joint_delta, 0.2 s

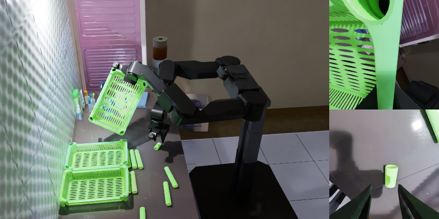R joints -92 -3 103 -75 -100 -16 76, 559 120 58, 0 3 -100, 87 -50 -2, 41. L joints 97 -12 -64 62 114 27 -72, 683 -57 347, 13 -74 -66, -47 -63 62, 13. Torso joints 120. Base. Camera 721 1526 1223, -11 -82 -56, -99 14 0

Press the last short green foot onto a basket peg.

R500497502506499497501501 L506510503495504515494487 B500500500
